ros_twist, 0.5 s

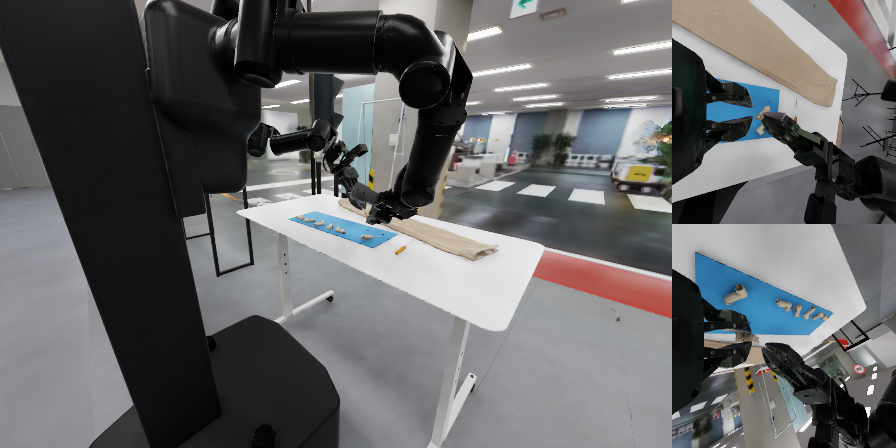R 431 -163 83, 49 76 -42, 60 4 80, 15. L 441 -113 104, -2 -61 -79, -99 -8 9, 18. Camera -281 -703 361, 66 67 -33, 71 -70 0

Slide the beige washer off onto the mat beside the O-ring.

right_twist: {linear: {x: 0.000, y: 0.000, z: 0.000}, angular: {x: 0.00, y: 0.00, z: 0.00}}
right_gripper: {position: 0.000}
left_twist: {linear: {x: -0.012, y: -0.033, z: -0.017}, angular: {x: -0.04, y: 0.06, z: 0.07}}
left_gripper: {position: 0.019}
